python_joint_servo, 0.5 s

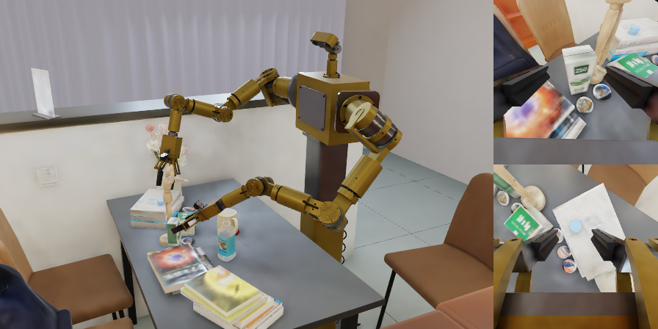R joints -29 87 95 -49 3 94 -25, 650 -172 161, 25 18 -95, 58 -82 0, 59. L joints 50 73 -44 -77 -25 43 -16, 652 133 116, 62 -55 -56, -67 -74 -1, 90. Camera 936 1679 934, -32 -88 -34, -94 34 0
right.servo_j([-0.511, 1.522, 1.666, -0.848, 0.050, 1.636, -0.435])
right.gripper.move(0.059)
left.servo_j([0.869, 1.274, -0.765, -1.345, -0.429, 0.752, -0.272])
left.gripper.move(0.090)

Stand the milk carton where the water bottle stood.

right.gripper.move(0.060)
left.servo_j([0.828, 1.319, -0.741, -1.218, -0.460, 0.684, -0.238])
left.gripper.move(0.091)
